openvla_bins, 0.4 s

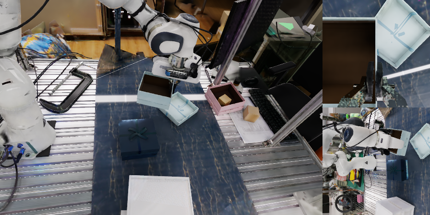R 49 -78 903, -16 67 72, 98 21 2, 2. Camera 773, 15 -65 -74

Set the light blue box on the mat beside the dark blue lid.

93 122 136 135 95 89 0
